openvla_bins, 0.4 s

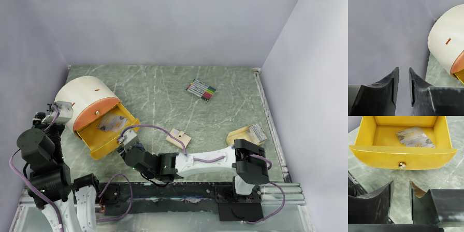R -185 124 819, -66 -41 63, 71 -60 36, 28. L -418 10 658, -44 -73 53, 69 11 72, 19. Camera 948, 4 -52 -85

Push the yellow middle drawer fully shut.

122 131 143 127 128 127 84 128 128 128 128 128 128 57
